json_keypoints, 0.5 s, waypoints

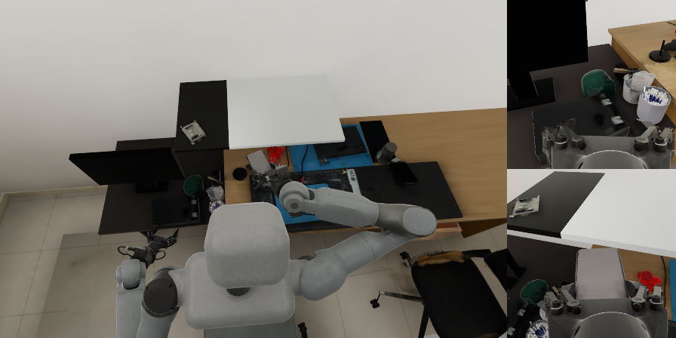R 448 -111 360, 73 28 -63, 34 -94 -2, 77. L 293 325 129, 78 -24 -58, -29 -96 0, 89. Camera -88 -42 1328, 48 -3 -88, -7 -100 -1
{"right": {"points": [361.3, -143.8, 435.5, 431.8, -65.2, 360.8, 464.9, -156.0, 359.0]}, "left": {"points": [200.3, 353.8, 199.2, 277.5, 273.0, 129.2, 309.4, 377.6, 129.1]}}

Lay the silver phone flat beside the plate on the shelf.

{"right": {"points": [398.1, -63.1, 479.9, 467.6, 12.3, 404.9, 500.6, -64.4, 404.8]}}
